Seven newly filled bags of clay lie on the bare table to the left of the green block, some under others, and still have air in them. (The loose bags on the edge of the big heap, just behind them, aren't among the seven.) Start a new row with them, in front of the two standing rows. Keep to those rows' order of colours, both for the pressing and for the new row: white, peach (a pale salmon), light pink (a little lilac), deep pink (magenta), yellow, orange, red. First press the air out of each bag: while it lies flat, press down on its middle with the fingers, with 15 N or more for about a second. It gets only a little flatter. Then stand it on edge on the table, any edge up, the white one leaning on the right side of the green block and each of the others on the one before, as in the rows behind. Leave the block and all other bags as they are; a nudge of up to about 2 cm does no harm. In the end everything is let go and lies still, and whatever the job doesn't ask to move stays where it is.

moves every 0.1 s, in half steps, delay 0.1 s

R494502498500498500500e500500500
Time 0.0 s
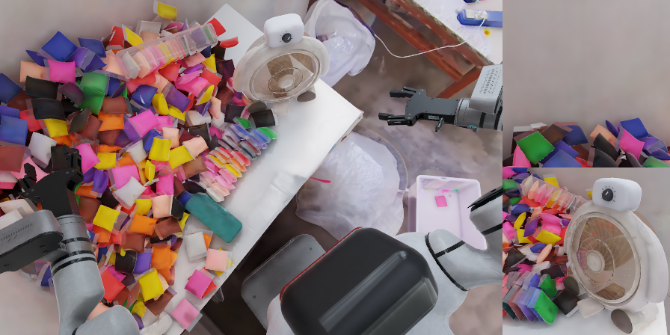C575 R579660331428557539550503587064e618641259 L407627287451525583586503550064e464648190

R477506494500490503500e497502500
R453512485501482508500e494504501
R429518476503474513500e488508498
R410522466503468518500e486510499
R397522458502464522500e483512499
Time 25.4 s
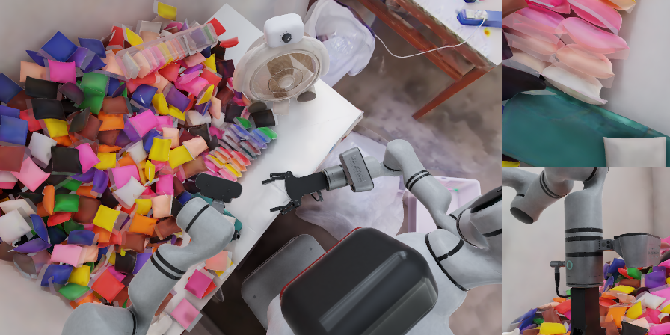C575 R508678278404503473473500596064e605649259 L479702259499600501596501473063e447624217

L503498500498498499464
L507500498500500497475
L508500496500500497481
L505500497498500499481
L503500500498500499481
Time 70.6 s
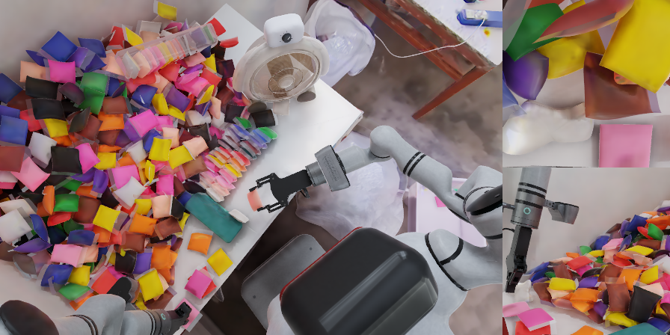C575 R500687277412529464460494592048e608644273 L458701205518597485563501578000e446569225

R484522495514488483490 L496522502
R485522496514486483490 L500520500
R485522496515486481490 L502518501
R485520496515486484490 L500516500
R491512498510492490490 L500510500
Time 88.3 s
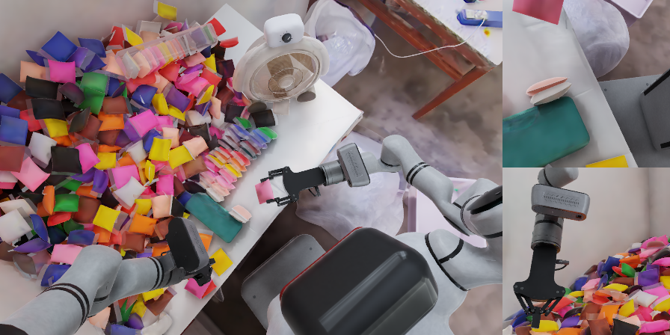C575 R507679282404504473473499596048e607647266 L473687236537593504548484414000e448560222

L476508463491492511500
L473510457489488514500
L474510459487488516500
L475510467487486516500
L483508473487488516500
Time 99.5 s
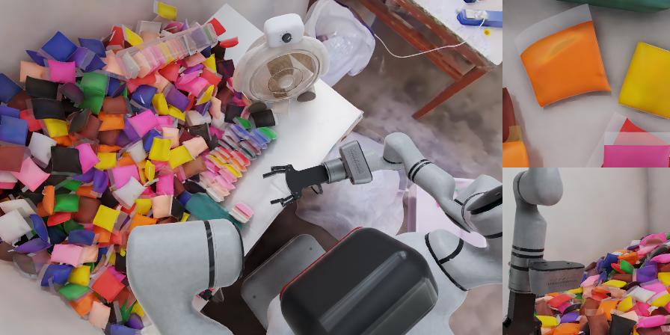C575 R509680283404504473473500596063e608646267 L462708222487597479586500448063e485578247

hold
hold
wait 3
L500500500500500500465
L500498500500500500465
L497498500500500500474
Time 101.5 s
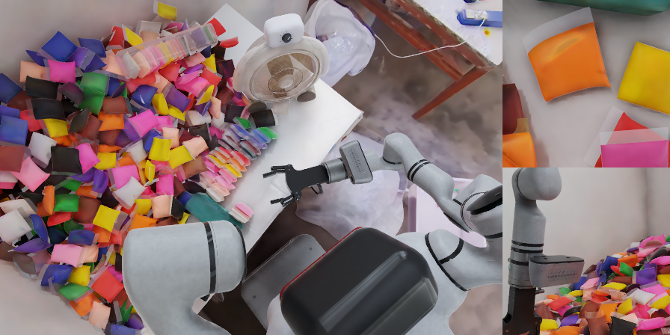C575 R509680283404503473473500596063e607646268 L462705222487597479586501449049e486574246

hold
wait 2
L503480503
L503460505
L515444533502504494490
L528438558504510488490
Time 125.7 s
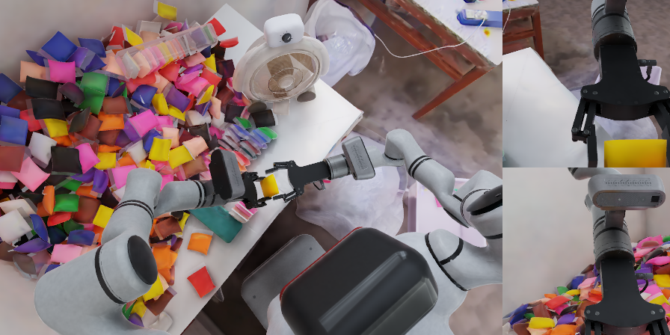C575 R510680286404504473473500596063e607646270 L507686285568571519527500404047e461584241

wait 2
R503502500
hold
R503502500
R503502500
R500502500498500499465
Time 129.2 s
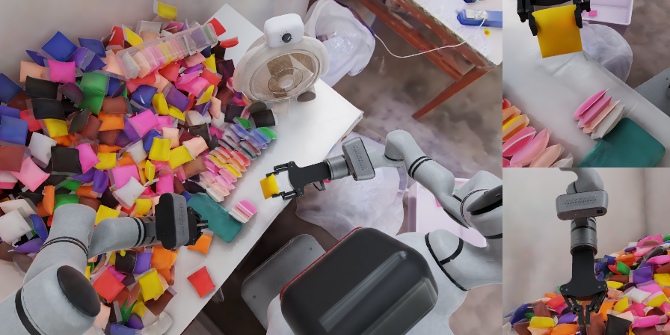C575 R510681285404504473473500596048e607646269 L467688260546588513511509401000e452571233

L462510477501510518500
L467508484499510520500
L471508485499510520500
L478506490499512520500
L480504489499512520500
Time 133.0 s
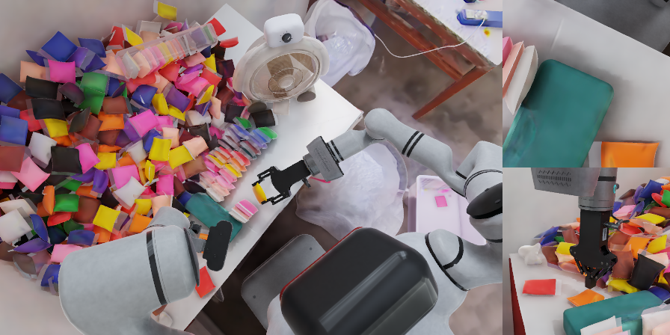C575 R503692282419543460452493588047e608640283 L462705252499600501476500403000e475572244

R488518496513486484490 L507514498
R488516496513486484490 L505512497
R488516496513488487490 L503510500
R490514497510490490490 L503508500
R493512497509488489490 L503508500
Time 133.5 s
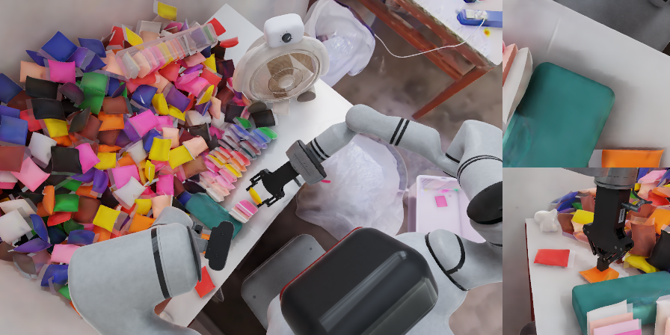C575 R500697281431558456442492581047e601636293 L462708251499600500476500403000e475575245

R493510497508488486490 L503508500
R493510497511488486490 L503508500
R494508495510488488490 L504506498
R495506496509486489490 L504506498
R495506496508486486490 L503506500
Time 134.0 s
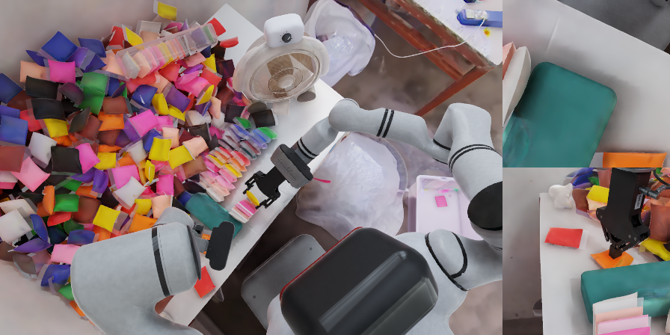C575 R499700280442568455434493575047e595633299 L462709251499600500476500403000e475576245

R495508496510486485490 L503506500
R495504496509488489490 L503504500
R495504496508486486490 L504504498
R497506495511482480490 L503506500
R492502494510482485490 L503506500
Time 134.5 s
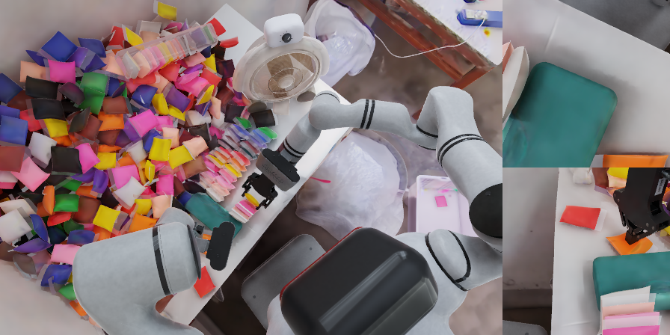C575 R498702279459579455425499566047e584629305 L463710251500600500476500403000e475577245

R493500489506488492490 L503506500
R495502491501496496490 L503506500
R495502491 L503508500
R495502491 L503510500
R498504490 L503508500
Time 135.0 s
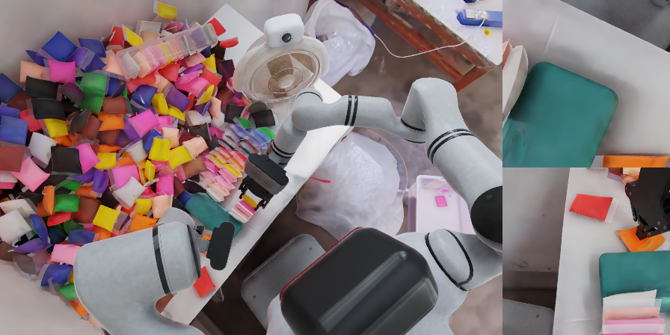C575 R497702278465582455422501562047e577626307 L463711251500600500476500403000e475577245

R498506493 L503506500
R498504496500498500518 L503506500
R498502496500498500518 L503506500
R498500496500500500515 L503506500
R498500496 L503506500
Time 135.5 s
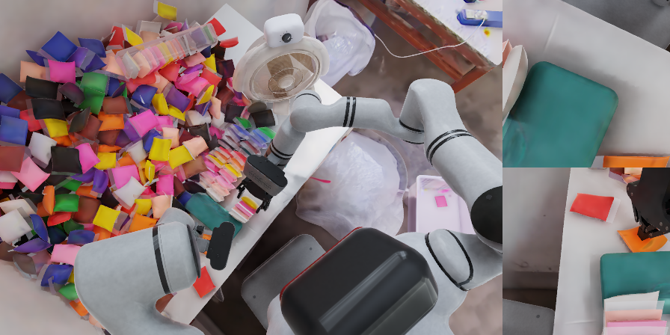C575 R497703277465582455422501562063e577627307 L463711251500600500476500403000e474577245

L503506500
L503506500
L503506500
L503504500
L503504500
L503506500
L503506500
L503506500
L503506500
L503504500
L503504500
R505492504 L500494500500502500540
R509486508 L500482500500502500540
R510486510 L500480500501500498540
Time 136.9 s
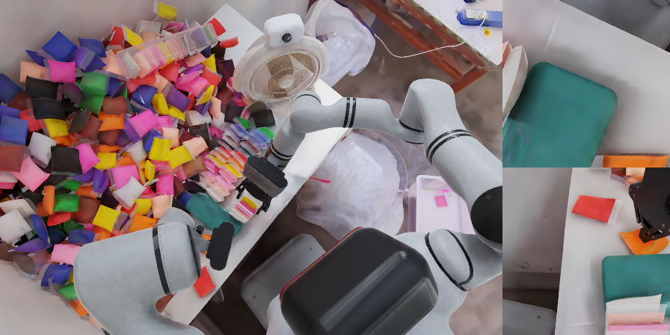C575 R497702277465582454421501561063e579627306 L462710251500600499475499403012e474577245

R510484513497508507500 L495486503501500498540
R510478513492514517500 L490488515503500500529
R517478517488520521500 L485492506500500500516
R516478515487522523500 L485496503500500500506
R519480515487524523500 L492500501
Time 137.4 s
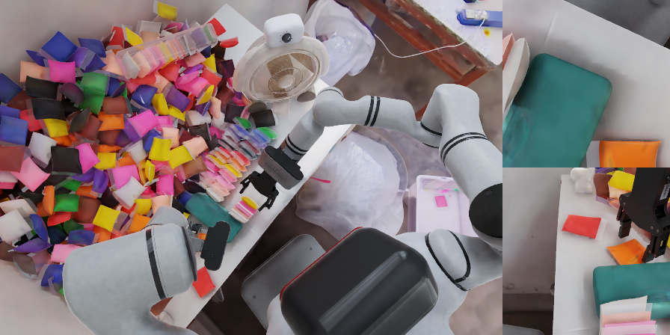C575 R499696280449572454429494570063e591629303 L459707252499600500475500403058e474574244

R517478514486524524500
R518478512484522523500 L503504500
R518478512484522523500 L503508500
R515478510481522523500 L501510498
R517480508481520523500 L501512498
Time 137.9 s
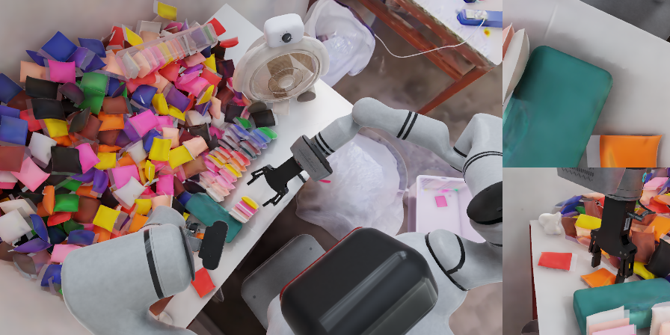C575 R503691283428555457443490582063e606635292 L459708252499600500475500403058e473575244

R510486503489512514500 L503508500
R509488502487510513500 L503508500
R508482506488512518500 L503506500
R511486506487512516500 L503506500
R509486505489510514500 L503506500
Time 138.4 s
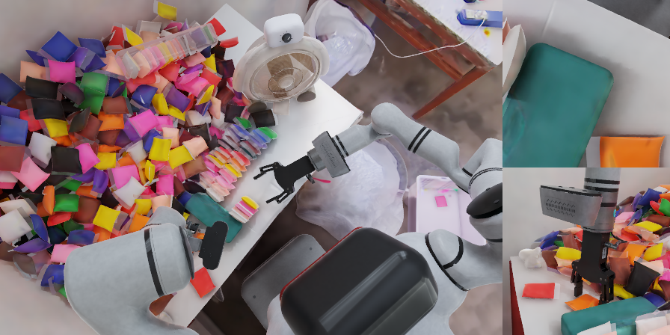C575 R506687284416537461455491589063e611639282 L459710252499600500475500403058e473577245

R509486505489510514500 L503504500
R507486503489510514500 L503504500
R506488502490508512500 L503504500
R506488505491508511500 L503504500
R506490505492506509500
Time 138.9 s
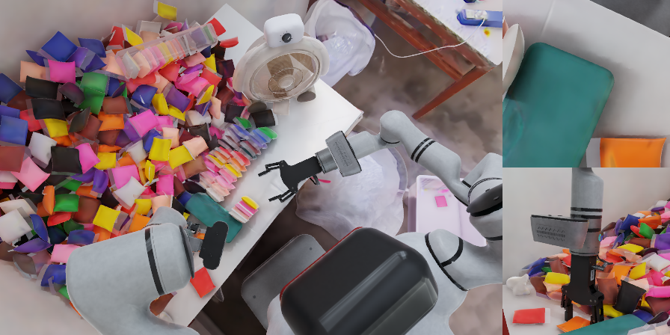C575 R508684285410525465463494593063e611642276 L459711252499600500475500403058e473578245

R506490505492506509500
R506490502492506509500 L502502501
R506490502492506509500 L502504501
R505490504494506508500
R505490504495506509500
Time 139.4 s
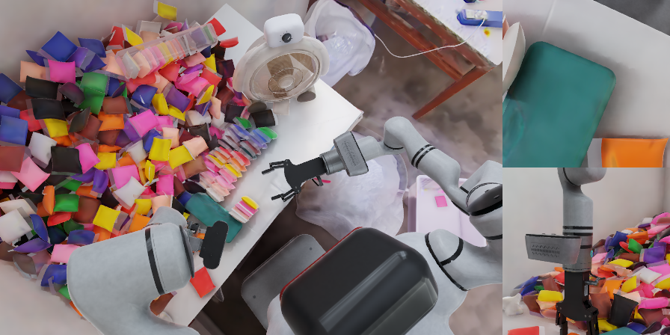C575 R509682286407516468467497594063e610643273 L459711252500600500475500403058e473578245

R505490504494504511500
R505492504492504509500
R503490505492506509500
R505488504494506511500
R507490503494506511500
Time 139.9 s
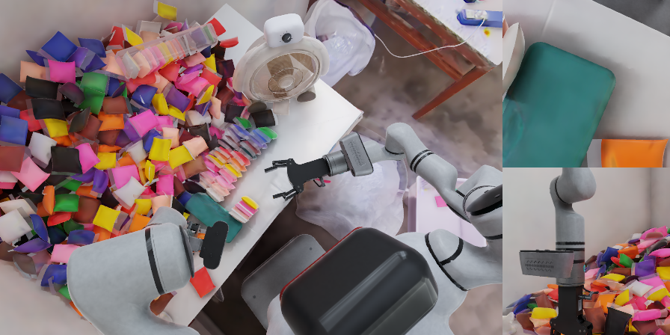C575 R510680287404507472472499596063e608645272 L459711252500600500475500403058e473578245

R503494503496502505500
R500496503
R500496503
hold
hold
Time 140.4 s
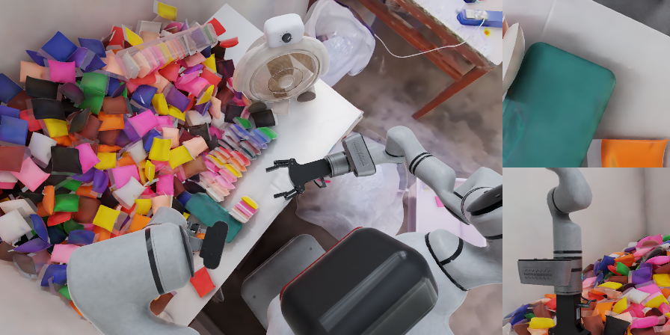C575 R511680287404504472472501596063e608645271 L459711252500600500475500403058e473578245

L500500500500500500469
L500498500500500500469
L500498500500500500479
L500500500500500500481
L500500500500500500481
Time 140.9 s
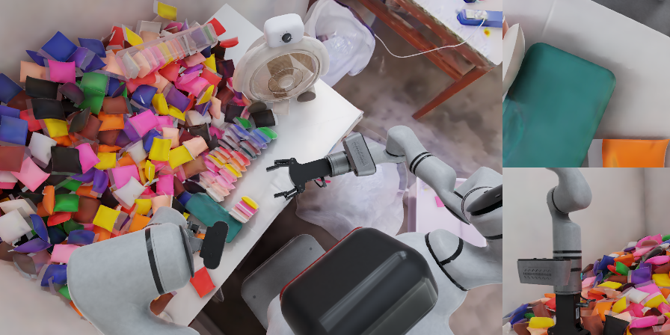C575 R511679287404504473473500596063e608645271 L459711252500600500475500403048e473577245

L500498500500500500481
L500484500
L500472500
L497478503
L496492505
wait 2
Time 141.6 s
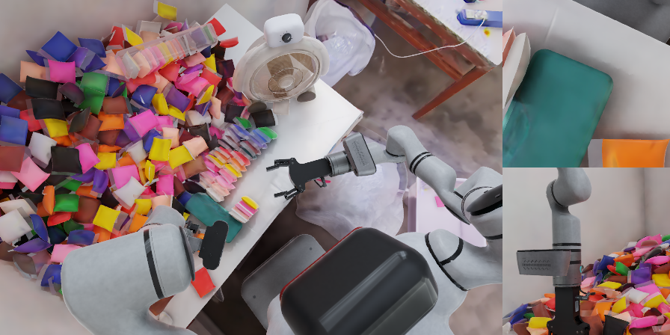C575 R511679287404504473473500596063e608645271 L460708252500600500475500403048e474574244

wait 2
L500480503
L503460503
L519440518503496493490
L533428532506492487490
L543440542505488484490
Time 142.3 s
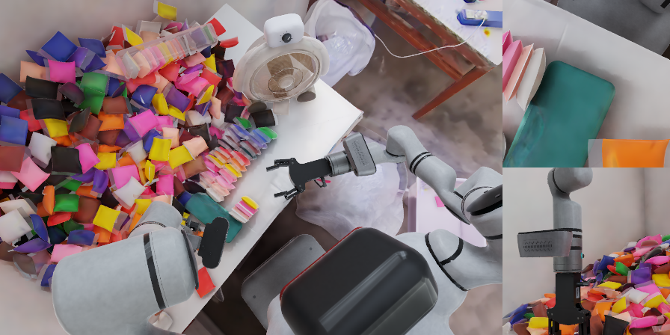C575 R511679287404504473473500596063e608645271 L463697255505600501478502403048e476568243

L549458545505488481490
L540474537504492485490
L542480537504492485490
L553482543504490483490
L547484538503492484490
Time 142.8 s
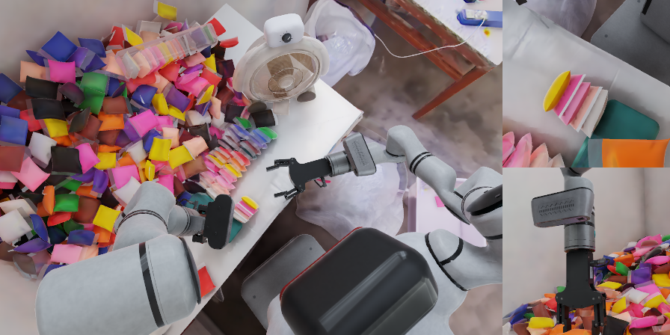C575 R511679287404504473473500596063e608645271 L473690264517598505487507401048e477563241

L547488538503492484490
L555492540502490481490
L549494535501492483490
L549496532499492482490
L555496537502488478490
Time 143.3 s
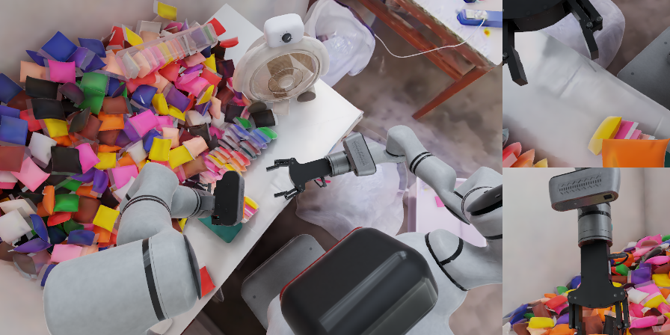C575 R511679287404504473473500596063e608645271 L487687275532594509497511401048e476566242

L544498528501492483490
L539500521499492482490e497524507
L544500525500488477490e491530508
L544500522500486474490
L539500519499488473490
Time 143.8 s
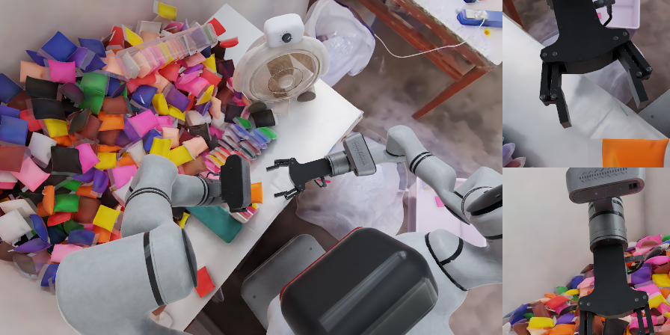C575 R511679287404504473473500596063e608645271 L498686282548586514508512401048e473573243

L530500514499488473490
L525502510499488473490
L522502508497488472490
L521500506497488472490
L516500503496488473490
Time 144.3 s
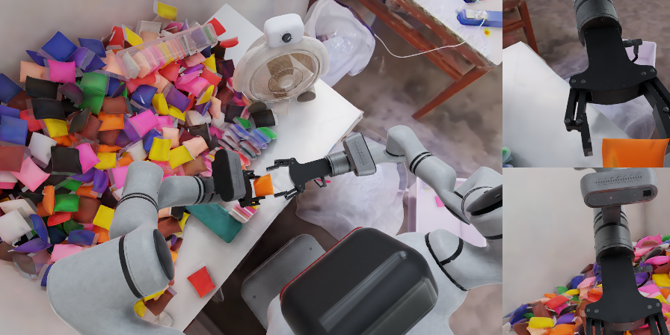C575 R511679287404504473473500596063e608645271 L505686286566573519520507402048e465583243

L513500503496488473490
L512502502498492478490
L510502500497494482490
L510500500498496490490
L507500501
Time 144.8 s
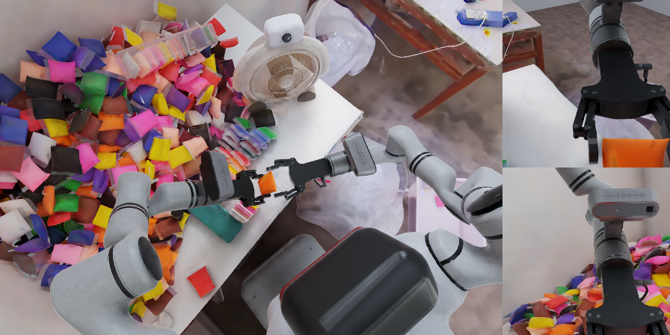C575 R511679287404504473473500596063e608645271 L507686286575562522527500404048e460592241

L507500501
L506500502
L507500503
L507500503
L505500504
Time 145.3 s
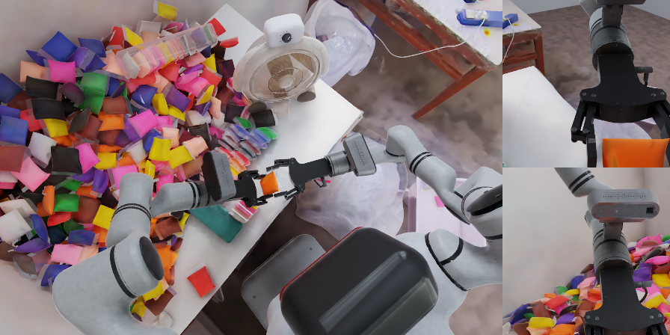C575 R511679287404504473473500596063e608645271 L508686286576562522527500404048e460593241

hold
hold
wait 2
R498500499499500502464
R497502497499502502464
R496502499500502500475
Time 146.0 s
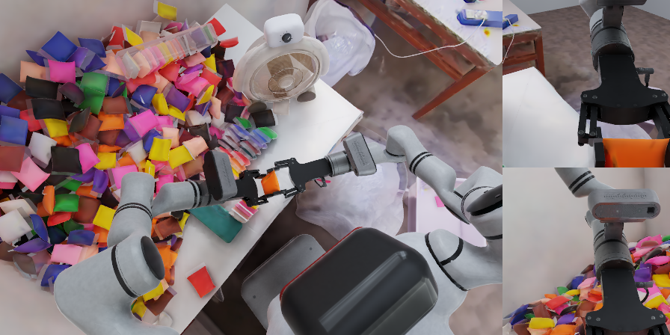C575 R511680287404504473473500596048e608645271 L509686287576562522527501404048e460593241

R496500499500500500481
R497500500500500500481
R498500499499500502481
hold
hold
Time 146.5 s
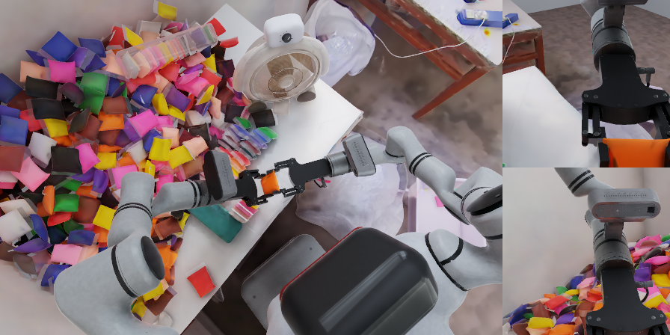C575 R511680287404504473473500596048e608645271 L508686287575562522527501404048e460593241

hold
hold
L500498500500500500517
L500498500500500500517
L498496499500502500514
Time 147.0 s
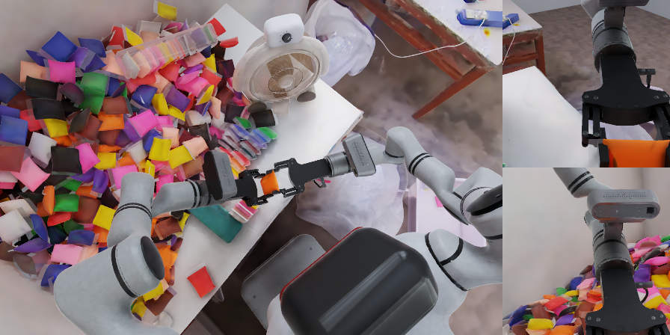C575 R510679287404503473473501596048e607645271 L509685287576561522528500404060e460592241

L491500495
L476494488
L465490480
L449492464505504509500
L444496452509510518500
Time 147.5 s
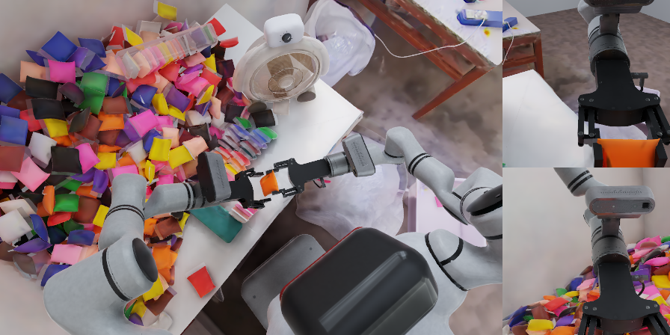C575 R510680287404503473473501596048e607646271 L504683283576562521525502403063e458589240

L450498463507508516500
L453500462507510516500
L448506450508512519500
L448506450508510519500
L449508451507510516500
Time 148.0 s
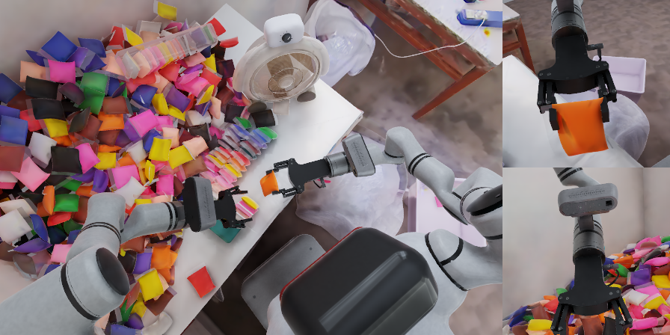C575 R510680287404503473473501596048e607646271 L493683271568570519515512402063e454580236

L449510446509512518500
L452510448507512516500e493476489
L452510448505512517460e495478491
L453512447506512518460
L453512447507512516460
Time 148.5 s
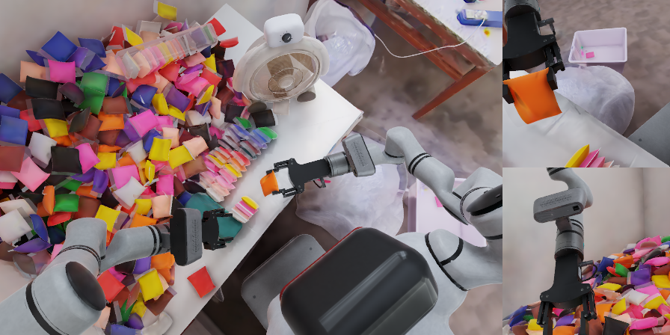C575 R510680287404503473473501596048e607645271 L483686258561578517501521402033e451574232

L450512447506514518466
L448516443506516521478
L463512457503512515493
L465510464503512515500
L463512460506518521500
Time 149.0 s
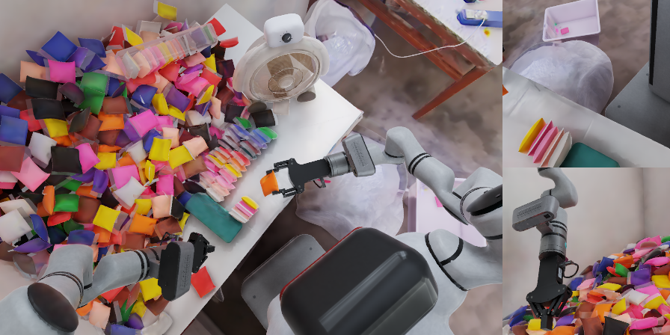C575 R510680287404503473473501596048e607645271 L474688247552584514486525404000e448569228

L463512457507522523500
L468510466505522522500
L472508475505522522500
L475508477505524522500
L478506482504524521500
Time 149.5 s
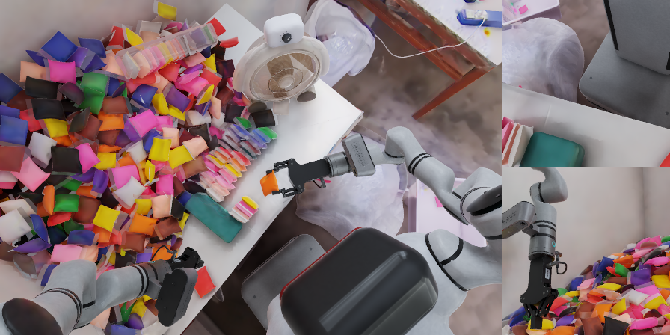C575 R510680287404503473473501596048e607645271 L467691238538592510462525411000e449564226

L481504485504524521500e521480506
L486504489504524521500
L486504489501524521500
L486504492501526521500
L488502493501526521500
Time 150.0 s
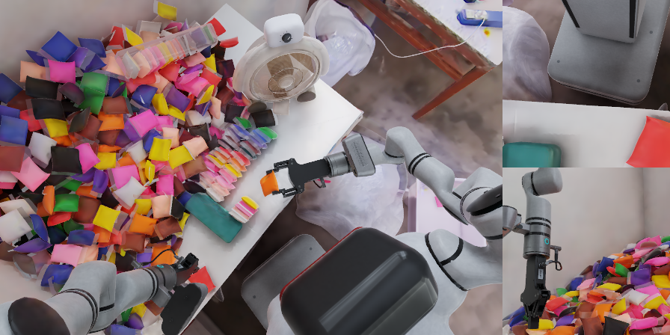C575 R510680287404503473473501596048e607645271 L464692236523597506440519422000e454560228

L491502492498526522500
L489502494498526522500
L491502495499528520500
L489502494498526519500
L491502495496524517500
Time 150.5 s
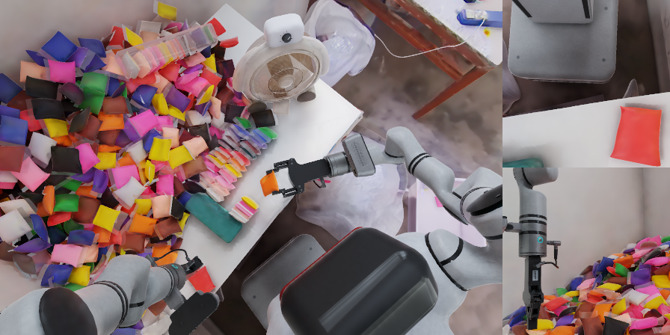C575 R510680287404503473473501596048e607645271 L463693234507600502423507437000e460558231

L491500495497522516500
L494500495498514509500
L494500498499504504500
L494500501
L494500501
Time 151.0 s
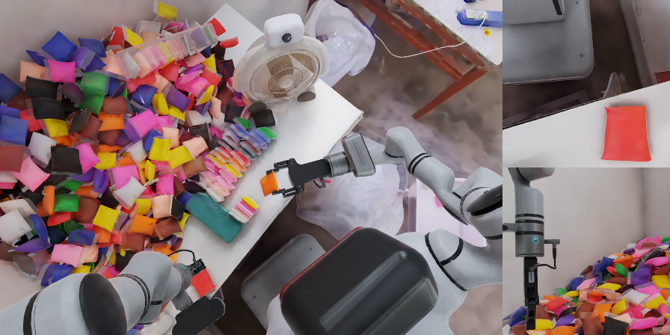C575 R510680287404503473473501596048e607645271 L462693234501600500417501444000e464558233

L494500501
L494500501
L496500499
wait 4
R496508499506496492490 L503508493
R491516498511492486490 L507516485
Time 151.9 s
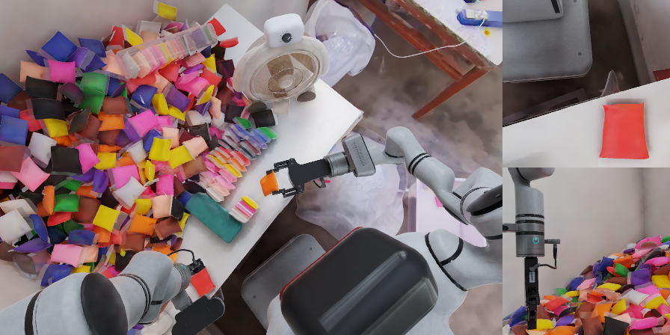C575 R510680287404505472472500596048e608645272 L461693234500600500417500444000e463558233

R488518498514492483490 L510520478
R491512498510494488490 L505516484
R491514498510492488490 L506518487498502499500
R488522498511490483490 L508522486
R486522499514490483490 L508524483
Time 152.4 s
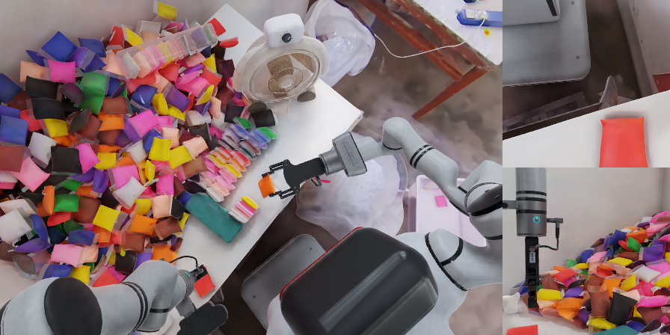C575 R508685286408521466465496593048e609643275 L463698230500600500416500445000e456563232

R491516498510494488490 L507518485
R491518498510492488490 L507518488
R487524497511488483490 L508522491
R484522497514486483490 L507524488
R485522496514486483490 L505522491
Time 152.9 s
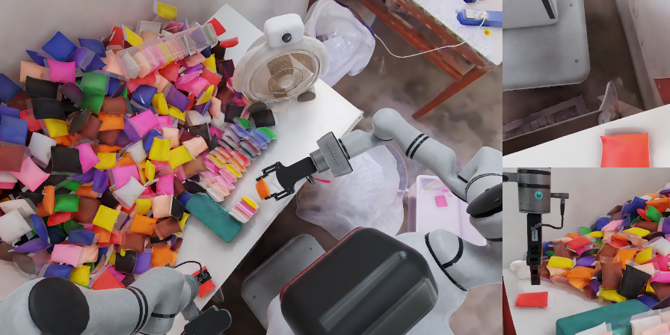C575 R505690285415537461456493589048e608641281 L464703227500600500416500446000e451569231

R485524496514488483490 L505520494
R484522497514488483490 L503516497500502500500
R490512500510492490490 L503510497
R491510498509490492490 L503508500
R492516494508490486490 L503510500
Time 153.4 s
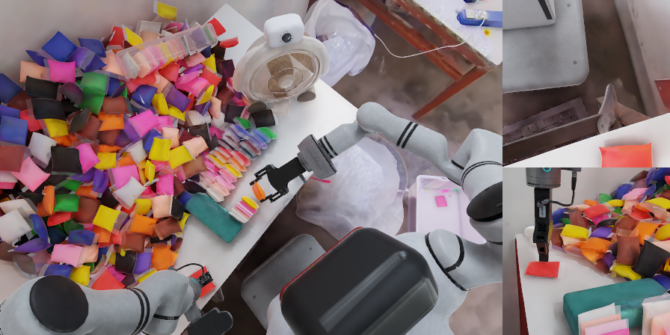C575 R503695283425550458447491584048e605638289 L465706226500600499416500446000e448574231

R487514497511488486490 L503510500
R490512500510490490490 L503508497
R491510498510490488490 L503508500
R492510494510488485490 L503508500
R488506496510486488490 L503506500
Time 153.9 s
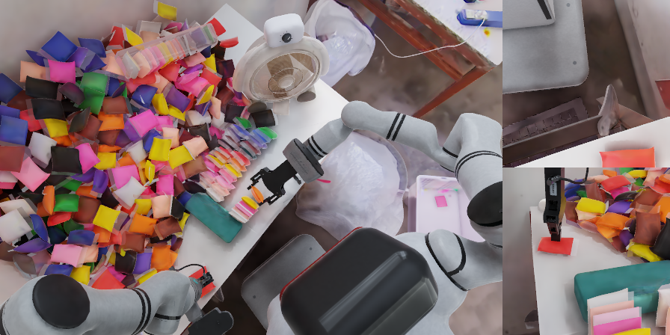C575 R501699282436563455438493578048e599635296 L465708226500600499416500446000e448576231

R491508498509488489490 L503506500
R493506497509488489490 L502506501
R494506495508488486490 L502506501
R494504495510486485490 L502504501
R495502496509488489490 L502504501
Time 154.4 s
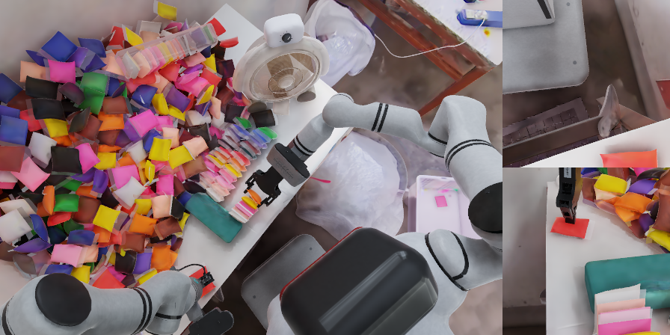C575 R500701281448572454431495572048e592631302 L465709225500600499416500446000e447578231

R494502498510486488490 L502504501
R497504495511482480490 L503506500
R491500495510484485490 L503506500
R489498491506490492490 L503506500
R493502492503496497490 L503506500
